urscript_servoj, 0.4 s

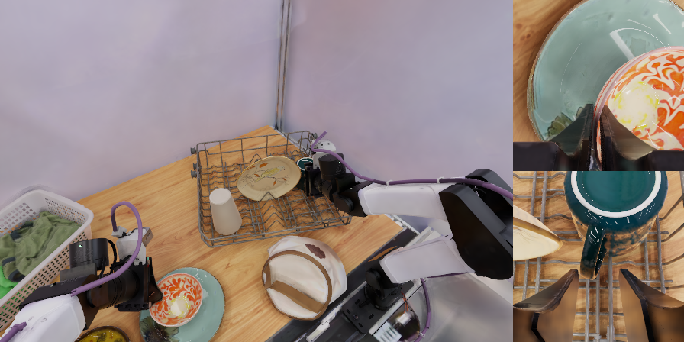R joints -5 68 24 16 17 9, 329 -379 96, 81 -36 -45, -40 -92 2, 32. L joints -19 86 52 -26 24 10, 282 138 79, 28 -54 -79, -62 -73 28, 6. Camera -47 89 684, 60 -41 -68, -57 -82 0
servoj([-0.0803, 1.1890, 0.4272, 0.2709, 0.2949, 0.1513]) # right
rq_move(160) # right
servoj([-0.3345, 1.4981, 0.9083, -0.4572, 0.4270, 0.1662]) # left
rq_move(237) # left

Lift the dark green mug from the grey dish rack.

servoj([-0.0653, 1.2644, 0.3983, 0.3688, 0.3171, 0.1673]) # right
rq_move(159) # right
servoj([-0.3376, 1.5026, 0.8901, -0.4062, 0.4242, 0.1642]) # left
rq_move(255) # left
